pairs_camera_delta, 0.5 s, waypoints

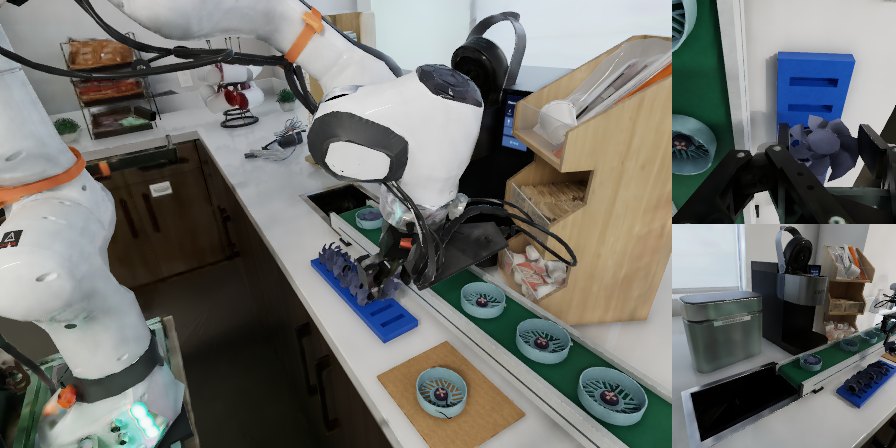R 87 97 633, -6 68 73, -86 33 -38, 50. Camera 488, -10 -87 -48

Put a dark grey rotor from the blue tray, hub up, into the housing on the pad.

position x=+27 y=+44 z=-55 rotation rx=-34.1 ry=+13.8 rz=-14.1 grip=-41
